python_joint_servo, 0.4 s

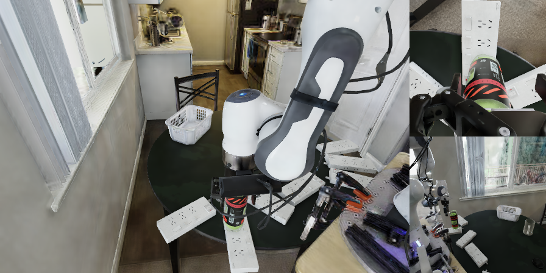R joints 50 30 -6 -139 7 166 72, 338 305 217, -3 -6 -100, 54 84 -6, 87. Camera 56 644 738, 66 -51 -55, -60 -80 1
arm.servo_j([0.868, 0.529, -0.096, -2.426, 0.129, 2.894, 1.250])
arm.gripper.move(0.087)

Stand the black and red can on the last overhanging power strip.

arm.servo_j([0.746, 0.466, -0.022, -2.503, 0.147, 2.963, 1.116])
